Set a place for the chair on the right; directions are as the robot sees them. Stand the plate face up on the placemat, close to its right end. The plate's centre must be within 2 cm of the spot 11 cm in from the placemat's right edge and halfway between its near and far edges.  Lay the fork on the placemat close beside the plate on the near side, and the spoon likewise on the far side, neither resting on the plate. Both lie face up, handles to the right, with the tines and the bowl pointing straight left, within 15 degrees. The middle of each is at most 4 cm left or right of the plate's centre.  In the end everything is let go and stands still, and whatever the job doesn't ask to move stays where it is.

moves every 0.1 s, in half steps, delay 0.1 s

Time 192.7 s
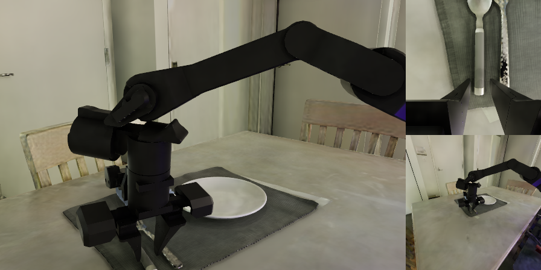C514 R477575359491599513586501550026

R498508498
R500510500
R500512500
R500510500
R500510498
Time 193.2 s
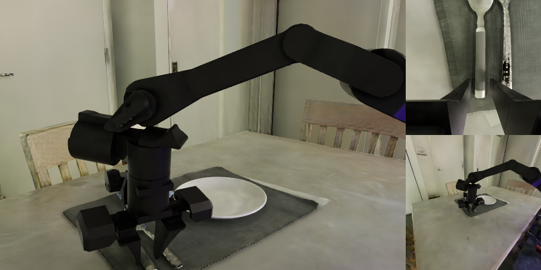C514 R477576359490599514586502550026

R500510498
R500506500500498498474
R500502500500498498474
R500500500500500500487
R500500500500500500490
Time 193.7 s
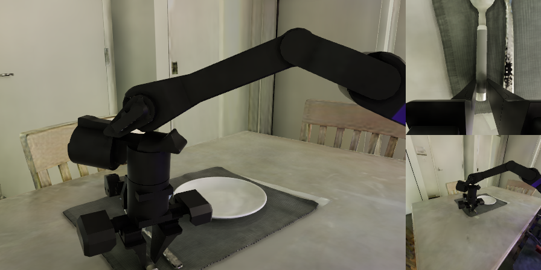C514 R477578359491599513586501551011

R500500500500500500490
R500500500500500500490
hold
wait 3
R500490500
R500480500
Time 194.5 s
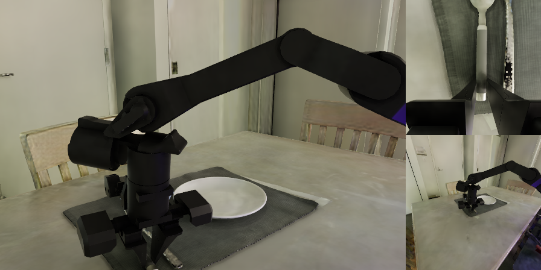C514 R477578359491599514586501551011

R500472500500494502490
R500472500502488502490
R500472498502476500490
R500472500502470500490
R500472500500466500490
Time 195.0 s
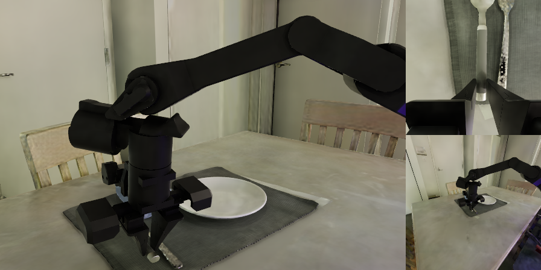C514 R478572358489599513580501560011

R498472500500466500490
R498472498500466500490
R498470498502466500490
R500472500502466500490
R500472500502466500490
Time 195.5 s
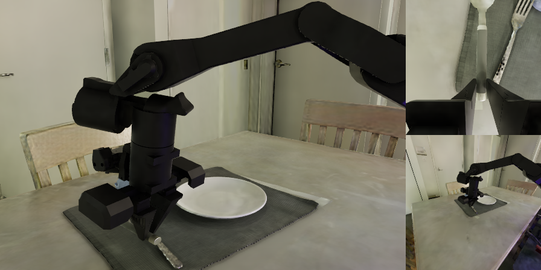C514 R477565358487599509559500581011

R500472500500466500490
R500472500500466500490
R500482500500480500490
R500494500500494500490
hold
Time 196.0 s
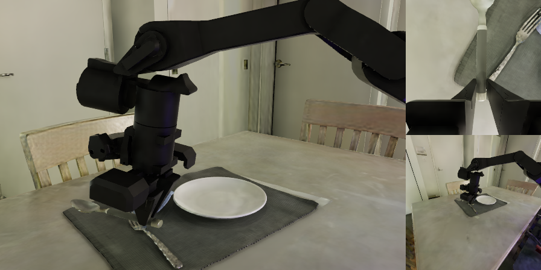C514 R478560358485599506538501593011

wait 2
R500500502
R497498510502496502490
R498500518502492502490
R498502530503488504490
R496502542503484504490
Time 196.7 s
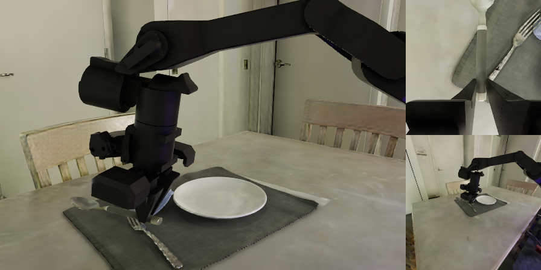C514 R477560360484598506535500594011

R496500548505480505490
R496498556507478507490
R500500563507476507490
R501500571509472507490
R502496577513470508490
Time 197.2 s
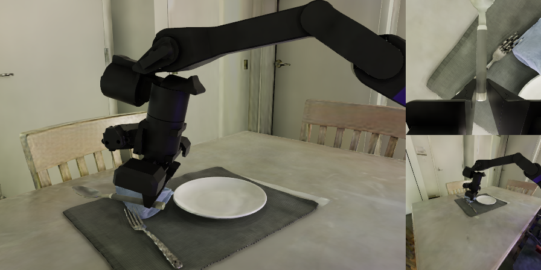C514 R477560374477597507517497598011

R505498583515470508490
R508498588517468508490
R510498590519466509490
R515496595521466507490
R519494595522466505490
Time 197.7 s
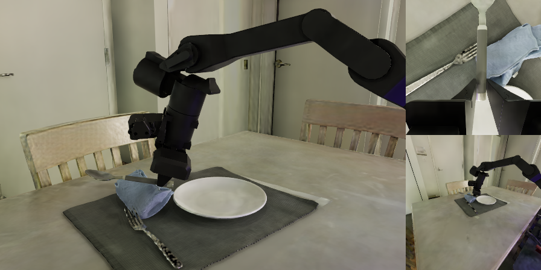C514 R479559395468594513490483598011

R525496596524466503490
R529492597526468505490
R534494595528468504490
R536494594528468500490
R539492588528470500490
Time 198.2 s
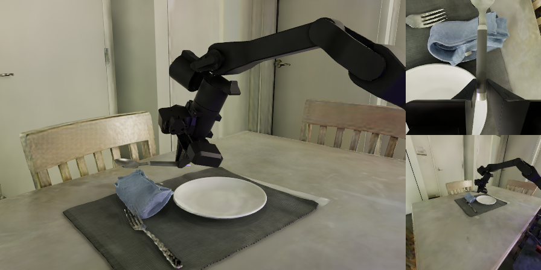C514 R487558419460589521464463586011

R539492584528472500490
R540494578527474498490
R540490574527476496490
R541492568525478495490
R538492560523482497490
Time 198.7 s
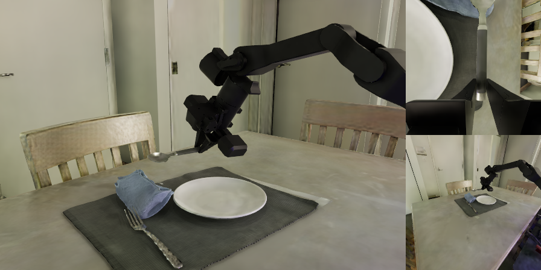C514 R498557439455584531445447565011

R535492551521484497490
R531494542517486496490
R524494533515488496490
R517496524510492497490
R510500513506496499490
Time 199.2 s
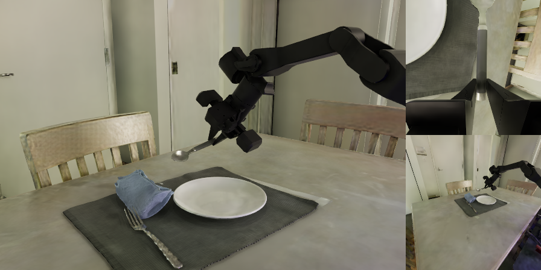C514 R506555451453580537436440548011

R503500504
hold
hold
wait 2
R498510502
R496522503
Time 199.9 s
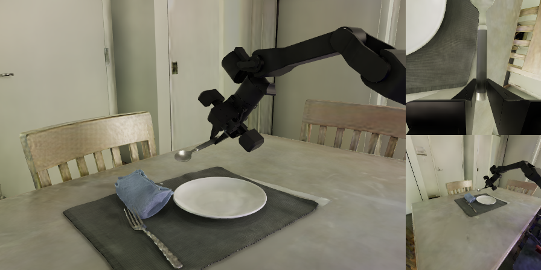C514 R507555452453579538436439546011

R495528505
R496528503
R495526505
R495524505
R496516503
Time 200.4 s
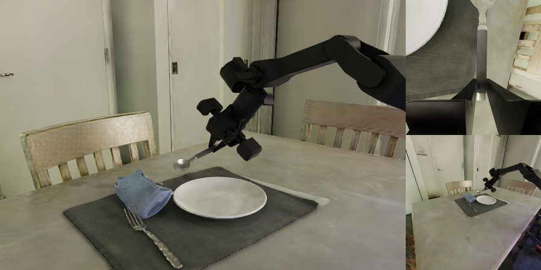C514 R505562453453580538435439546011

R496514503
R497514504
R497516504
R498512502
R498510502
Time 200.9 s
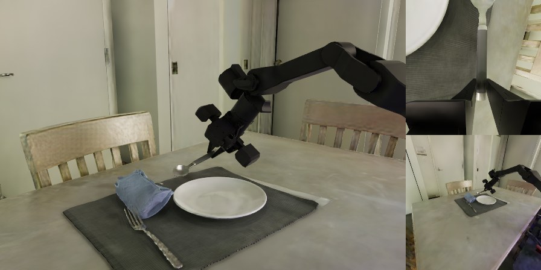C514 R505565453453580538435439546011

R497510504
R499512504
R499510504
R498508502
R500508502
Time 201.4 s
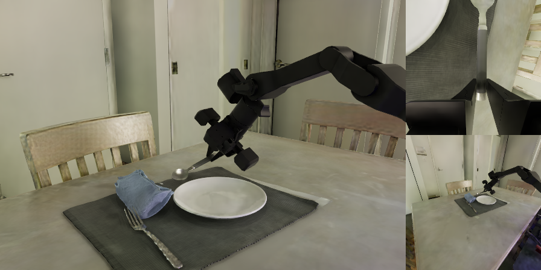C514 R504568454453580538435439546011

R500508502
R497510504
R498510502
R498508502
R500508502
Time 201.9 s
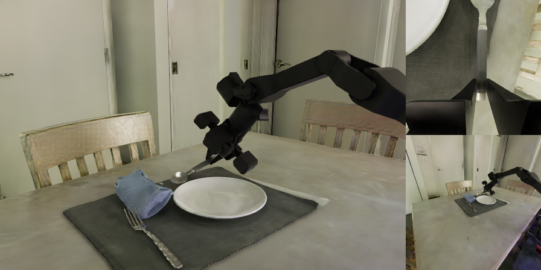C514 R504570454453579538435439546011

R500510502
R500510502
R500508502
R497508504
R500508502
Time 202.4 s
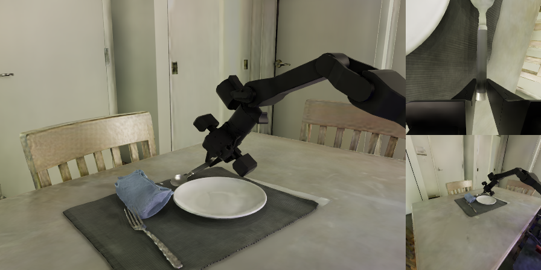C514 R503572455453579538435439546011

hold
hold
hold
hold
R500496500500500500514
R500498500500500500511
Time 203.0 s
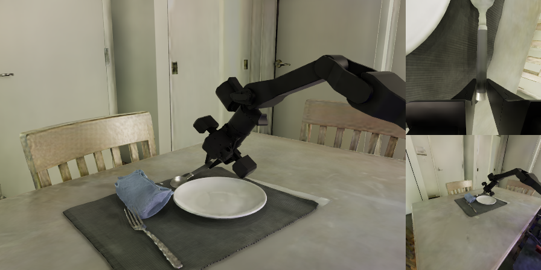C514 R503573455453580538435440546011

R500498502500500500510
hold
hold
hold
hold
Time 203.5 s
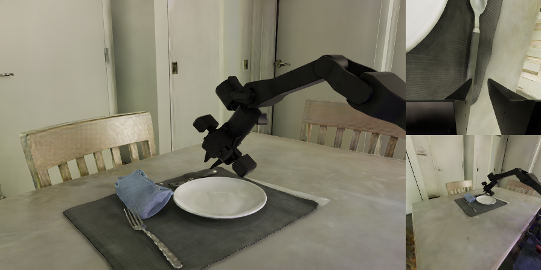C514 R503572455453580538435439546020

hold
R501494496
R503484494
R507480495
R504480497
R503482494500500500507
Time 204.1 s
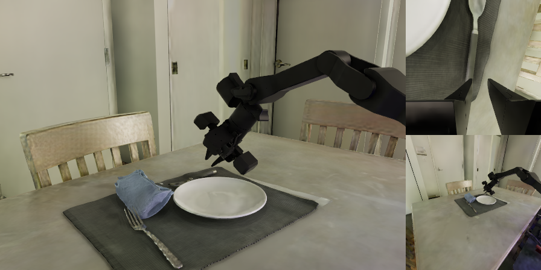C514 R504570454453580538435440546020

R503482494500500500507
R503486496
R502494498
hold
hold
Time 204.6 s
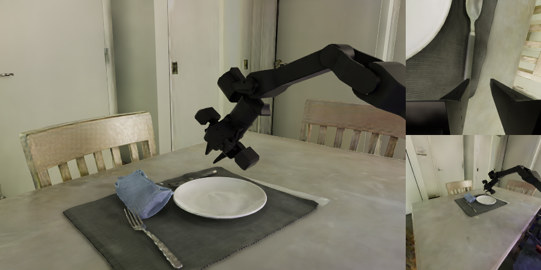C514 R504567453453580538435440546027

hold
R500498500
R499496494
R496496481
R498496471
R501494464500502500500
R502494456
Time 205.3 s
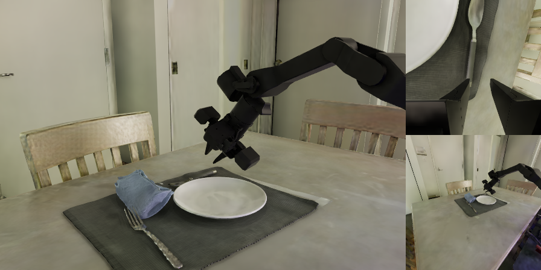C514 R504566449453580538435440547027

R503494446500504502500
R506494438
R513496431500504500500
R520498428
R525500423500504502500
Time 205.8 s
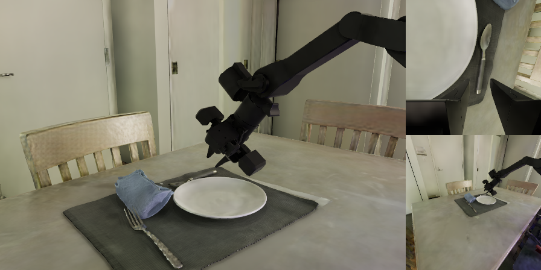C514 R506563434454579539437439548027

R529504419
R535506418500504502500
R539510417
R541514417500504502500
R543514423
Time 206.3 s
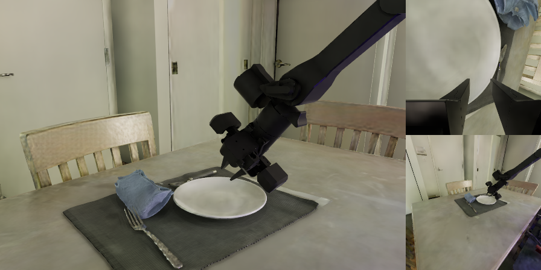C514 R514564414453579541439438550027

R542514431500504502500
R541514437
R537514447
R530512456500502500500
R522510469
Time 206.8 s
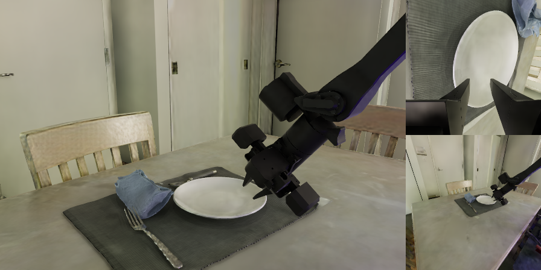C514 R523567398453578542441437551027

R513504482
R507502493
hold
hold
hold
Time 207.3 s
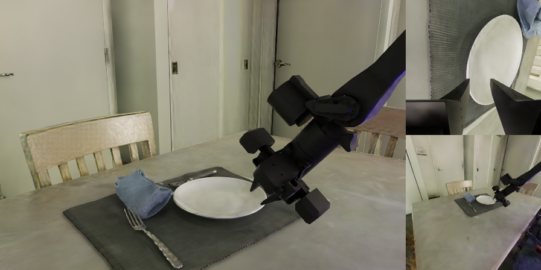C514 R526567394454578542441437551027

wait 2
R500508500
R500514502
R502516500
R502516500
R500516500
R499514504
